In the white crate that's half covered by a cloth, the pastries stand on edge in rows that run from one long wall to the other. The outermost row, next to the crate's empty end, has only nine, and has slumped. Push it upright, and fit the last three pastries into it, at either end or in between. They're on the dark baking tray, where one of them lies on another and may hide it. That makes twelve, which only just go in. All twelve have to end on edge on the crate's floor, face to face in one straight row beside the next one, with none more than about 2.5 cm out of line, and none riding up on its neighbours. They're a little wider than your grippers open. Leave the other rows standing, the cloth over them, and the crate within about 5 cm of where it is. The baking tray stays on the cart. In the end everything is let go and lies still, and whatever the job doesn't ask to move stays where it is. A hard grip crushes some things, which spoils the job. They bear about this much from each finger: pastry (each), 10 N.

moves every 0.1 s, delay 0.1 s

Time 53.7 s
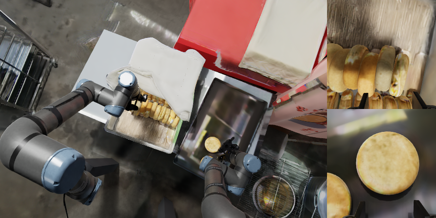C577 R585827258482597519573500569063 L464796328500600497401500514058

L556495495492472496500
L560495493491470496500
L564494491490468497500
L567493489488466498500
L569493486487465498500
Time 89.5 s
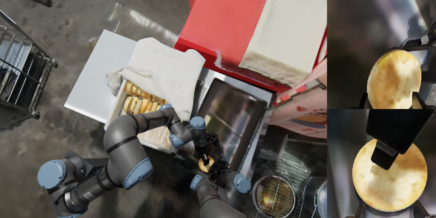C577 R573834234479597516560500580063 L560831245520577440525437427058

R492503513500467500500
R491503514500467500500
R491502512503475508500 L498495499
R500500500500500500500 L500500500
hold
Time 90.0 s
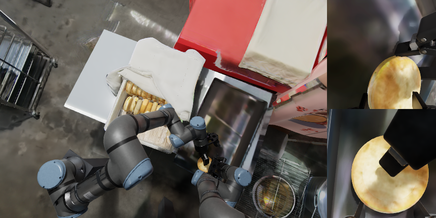C577 R572835236477597510541500591063 L560831245520577440525437427058

hold
hold
hold
hold
hold
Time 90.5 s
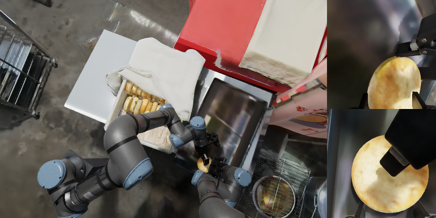C577 R572835236477597510541500591063 L560831245520577440525437427058

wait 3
R502499499 L498498502
R504498498 L497497503
R504496496500505500500 L494494503500499500500
R505494493500510501500 L492491502500498500500
R503491491500516501500 L490488501500497500500
R502490490501520501500 L490487500500496499500
R501492492501517501500 L491488500500496499500
R501494494501512500500 L493490500500497499500
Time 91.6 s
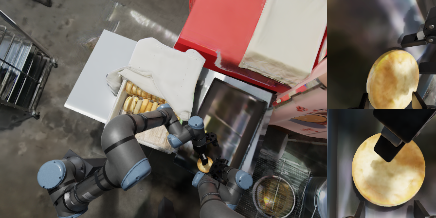C577 R573833234478597513550500586063 L557830245521578440527437427058

R500496496500507500500 L495492500
R500498497500504500500 L497493500
R500498498 L498494500500498500500
L498494500
L498495500
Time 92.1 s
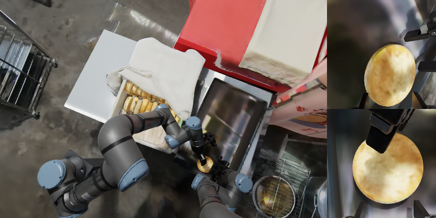C577 R573832233479597515557500582063 L555828244522578441528437428058

L498495501
L498495501
L499496501
L500496501
L500497501
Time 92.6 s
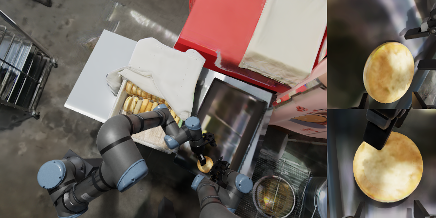C577 R573832233479597515558500582063 L555827244522578441529437428058

L500497501
L500498501
L501498501
hold
hold
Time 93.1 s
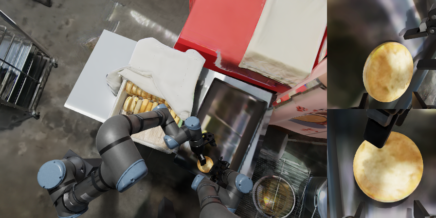C577 R573832233479597515558500582063 L555826244523578441529437428058

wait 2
R498503501 L501505499
R497505501 L502510499
R495506502 L502514499
R495507503500499500500 L501517498
R494507503 L500515498
R494507503 L500512498
